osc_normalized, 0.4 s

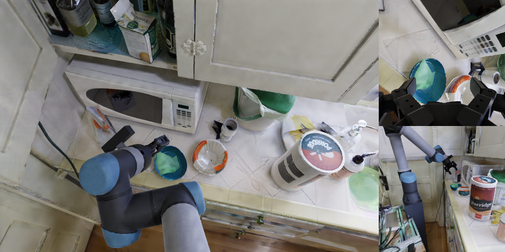R 457 27 183, 44 -39 -81, 23 -82 52, 85. Camera 145 3 883, 46 -13 -88, -26 -97 0

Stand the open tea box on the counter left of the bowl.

[0.171, 0.020, 0.262, 0.161, -0.289, -0.308, -1.00]
